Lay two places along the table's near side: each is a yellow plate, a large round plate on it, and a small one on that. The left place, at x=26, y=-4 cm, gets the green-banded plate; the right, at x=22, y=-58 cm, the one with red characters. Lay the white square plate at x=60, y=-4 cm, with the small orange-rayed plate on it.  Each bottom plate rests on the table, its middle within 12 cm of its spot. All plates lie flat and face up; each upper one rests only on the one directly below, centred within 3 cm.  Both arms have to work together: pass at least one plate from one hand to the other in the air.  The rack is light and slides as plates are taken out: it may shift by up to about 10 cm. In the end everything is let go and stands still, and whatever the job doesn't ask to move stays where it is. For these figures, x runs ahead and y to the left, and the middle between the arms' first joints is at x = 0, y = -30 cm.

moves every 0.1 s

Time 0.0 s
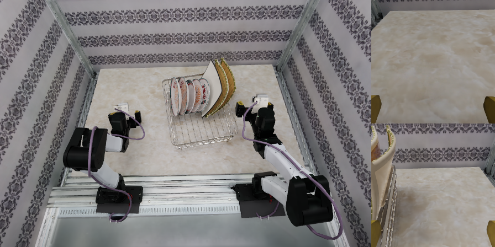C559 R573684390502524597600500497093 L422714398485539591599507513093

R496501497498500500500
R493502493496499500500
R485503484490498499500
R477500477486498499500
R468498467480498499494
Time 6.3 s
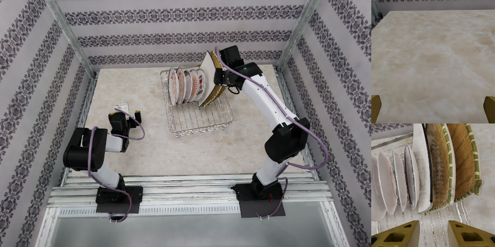C559 R538667409489576564598517497023 L422714398485539591599507513093

R493516516499501501500
R493520520
R494522522
R496519520501501501490
R497516518501501501490
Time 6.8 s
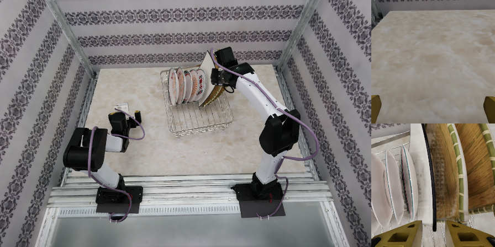C559 R536675417490577564598517496016 L422714398485539591599507513093

R497511512501501501494
R498510508
R499506504
R500504501
R501505500
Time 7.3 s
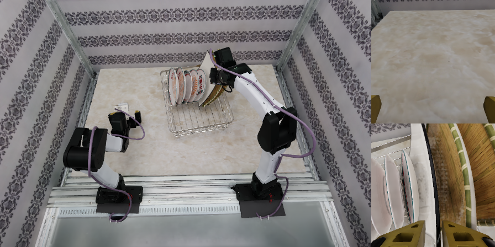C559 R535676420489575565598518496013 L422714398485539591599507513093

R501506499
R501506499
R501506498
R501506498
R501506498
R501506498
R501506498
R500505498
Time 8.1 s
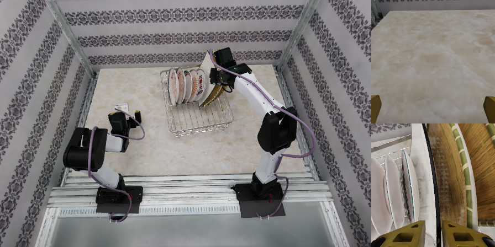C559 R534677420488576565598518496013 L422714398485539591599507513093

R500504499
R501503499
R501503499
R501503499
R501503499
R501503499
R501503499
R501503499
R501503499
R501502499
R501502499
R501502499499500499488
R501502499499500499488
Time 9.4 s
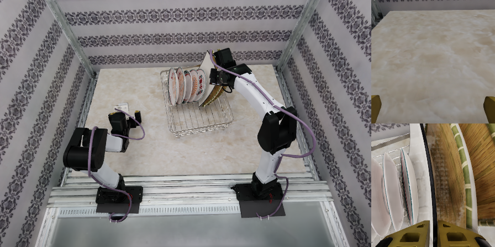C559 R535677420489576564598518496005 L422714398485539591599507513093

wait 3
R499497499500500498497 L503495499501503503500
R498494499500500497497 L506490499502505506500
R497485499501500493497 L514477497505511513500
R497476499502501490497 L520463496508517519500
R498462498504501488497 L529450494511524527485
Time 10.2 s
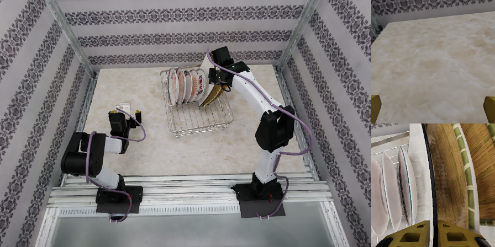C559 R534677420493578563599512496004 L424708397489533594598517506090

R502450496507502487497 L535445493512529532485
R509435494513502488497 L538447491511532536480
R516420494519503489497 L540450490510533538487
R521405495527505493497 L542450491510533539481
R525389494533507497497 L544445493511534539487
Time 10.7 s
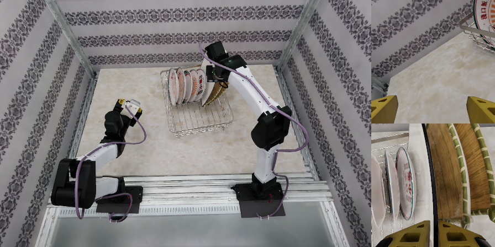C559 R534669417502578563600500497004 L436687394512520597581555479058

R527381492536509502497 L545442493512535539481
R526373491538510507497 L544443490512535539487
R520380492536508511497 L544446487512535539486
R515394493532506514497 L544449485511535539492
R511413494527505513497 L544450484511535539495
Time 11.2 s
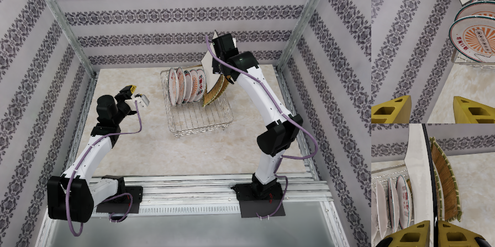C559 R539651415506566575600501491004 L449664393541517590536587467036

R508425497524504511497 L544450482511535539500
R507429497523503510497 L540458482510533536500
R506429497523503510497 L536469483507530534500
R506429497523503510497 L527486485503524527500
R507429497523503510497 L521493486501519521500
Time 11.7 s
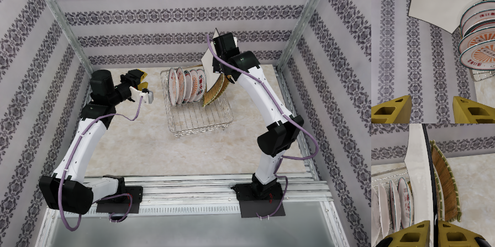C559 R539648415506564576600502491004 L462644391560526576490596476036

R506432497522503510497 L513501487500513513500
R505441498520503509497 L509502490499509508500
R503458501516502507497 L506500492499507504500
R499479505509501504497 L506496494500505502500
R496497508504500501497 L506493495501505501500
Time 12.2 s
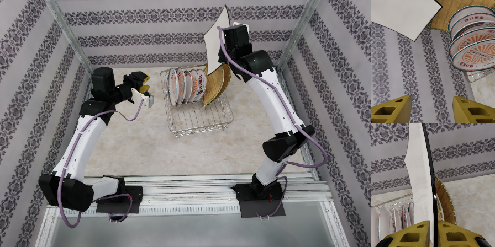C559 R542630412504548587599513489004 L463647389562533571479594475036

R494507508 L505491495501504500500
R494510507 L505492496501504500500
R496512506497499499497 L504496497
R496513506497499499497 L502500499
R496513505497499499497
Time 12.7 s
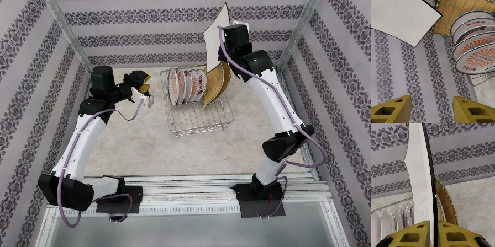C559 R542630413503547588598514489004 L465645388565532569478595476036

R496512504497499499497
R497510503497499499497
R498506501
R499503499
R499501498
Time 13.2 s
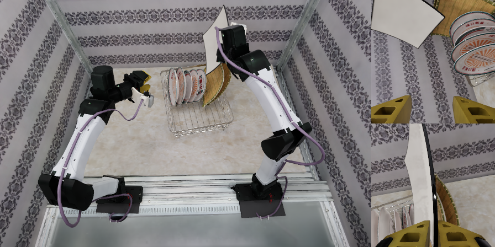C559 R541632415504549587599513489004 L465645388565533569478595476036

R500500498
R500500498
hold
R499500498
R500500498
R501500498
R501500498
hold
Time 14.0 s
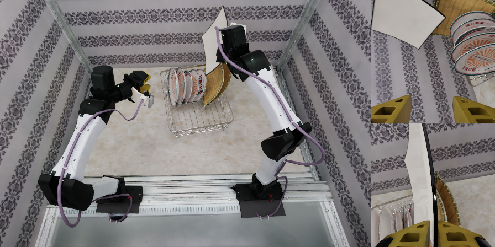C559 R540632415503549587599513489004 L465645388565533569478595476036

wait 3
R501498499
R501498499
R501498500
R500496499500499503497
R499494498499499507497
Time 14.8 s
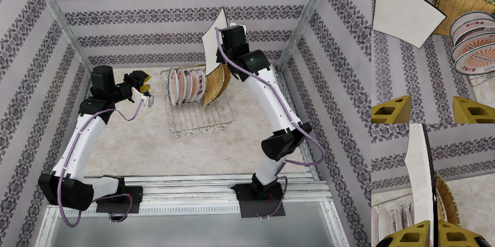C559 R540633414502551586599513490004 L465645388565533569478595476036

R497490497496498516497
R497485496495498524497
R494486496492497534497
R489494494489495539497
R482507492486493543497
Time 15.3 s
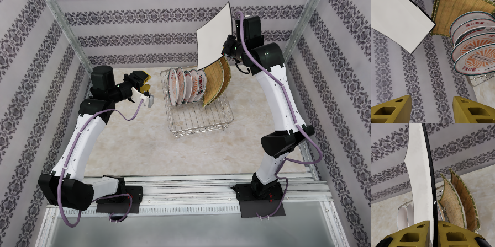C559 R541626412485552584590542490004 L465645388565533569478595476036

R476515490484491545497
R471524487484490547497
R469519482488491549497
R466512479494492550497
R462503479500493550497
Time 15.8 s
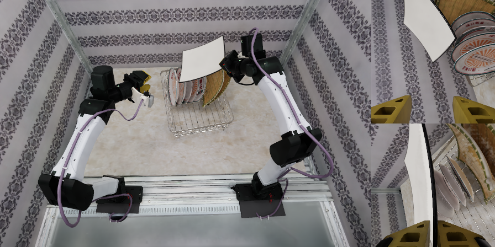C559 R535649406456560566561574473004 L465645388565533569478595476036

R462496483504493545497
R463493487506494539497
R469485492508494529497
R474480493510495522497
R479472494511494516497
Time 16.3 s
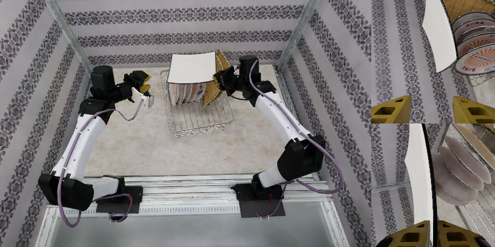C559 R528659403440547565533589467004 L465645388565533569478595476036

R484469493511495512497
R488470494510495509497
R490473493509495507497
R490478493507495505497
R490481492506494505497
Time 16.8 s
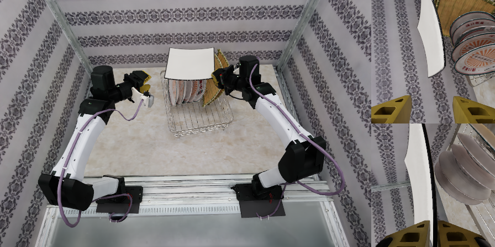C559 R526655403437540566528592472004 L465645388565533569478595476036

R491483493506495504497
R494487495505496503497
R497493498503498501497
hold
R501503501
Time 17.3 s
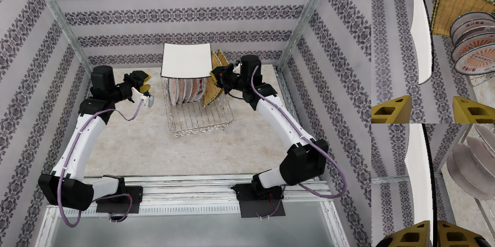C559 R524650401432534565526594478004 L465645388565533569478595476036

R501504501
R501504501
R501504501
R501504501
R501504501
R501504501
R501504501
R501503501
R501503501 L503501503
R501503501 L505502505
R501503501 L510504511501501500500
R501503501 L515508517
R501503501 L519511522500502500500
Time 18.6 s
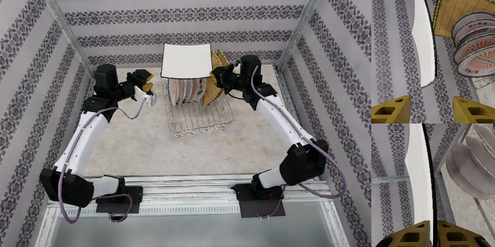C559 R524651401432534565526594478004 L468646391566532568477595478036

R501502501 L522511525
R501501502 L521508524
R501501502 L520506523501500498500
L516505519
L513504517
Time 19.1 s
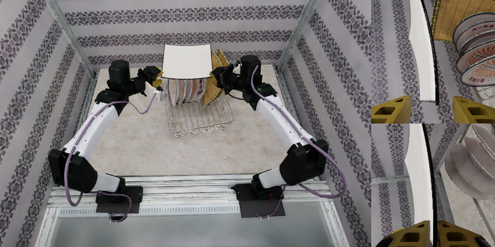C559 R524651401433535565527594477004 L475650399568532566476595479036

L510503512
L508501509
L504501506
L503502504
L502503503
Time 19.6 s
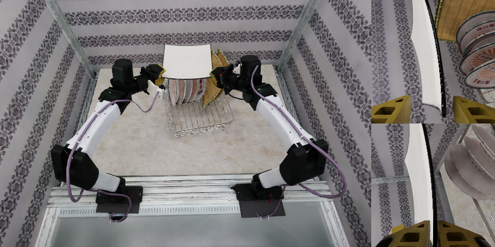C559 R524651401433535565527594477004 L477650401568530567477595480036

L502504503
L502504502
L502504502
L502504502
R500498500 L502503502
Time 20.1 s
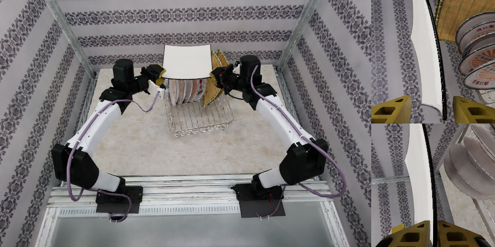C559 R524652401433535565527594477004 L478651401567531567478595479036

hold
hold
hold
hold
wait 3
L500500499500500501465
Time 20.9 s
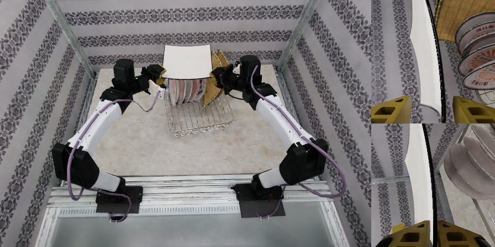C559 R524651401433535565526594477004 L478651402567531567478595478015

L500500499500500501465
L500499499500500500485
R499502499 L501496499
L501496499
R500502499 L501496499
R500502499499500500521 L501496499
R500502499499500500521 L501497499
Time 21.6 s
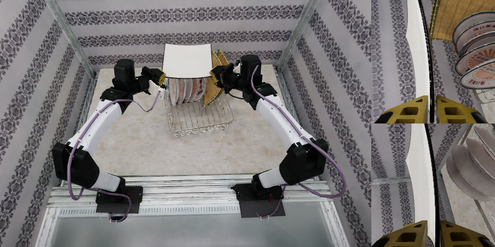C559 R524650402433533566526594479016 L477652402566533567477594476005

R500502499499500500515 L501496499
R500507498 L500493500503501499496
R500507498 L500493501503501499496
R500506498 L500493501503501499496
R502505495 L500493500503501499496
R505504493 L500493500503501499496
R511500486 L500493500503501499496
R518495480 L501493500503501499496
R523494476497499495500 L495490501503497500496
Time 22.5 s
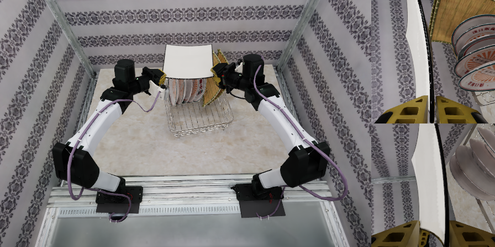C559 R526647400433532567526595480024 L478652401567533566478595476005

R527496476497499491500 L489489503502493500496
R524506485496498481500 L471488507501484501496
R521516492495498473500 L456485510500477502496
R518531502493498463500 L432487513499470501496
R518550513491500456500 L413489515499466501496
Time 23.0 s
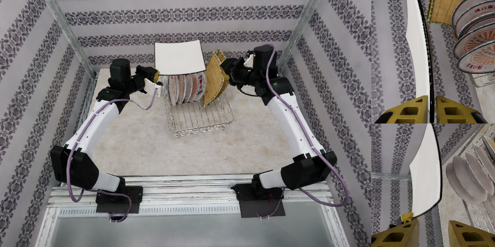C559 R533640397440541569547588488024 L467651405555534576480594473005

R520565519488502450500 L406502516500467500496
R519568516488501447500 L408517514499471500496
R522561514490501446505 L420541511497478500496
R526554513492502446505 L432555510497484500496
R527549512492502450500 L447562508499490500496
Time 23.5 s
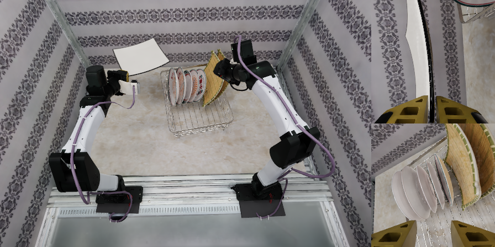C559 R535655407471569567586549487028 L433662410526537589490593464005

R528546510492503453500 L459562508502494500496
R526539506492503462500 L469562509504498500496
R523532502493503469500 L473562509505500501496
R519524498494503478500 L476560508505500501496
R515519496494503485500 L478556507506501501496
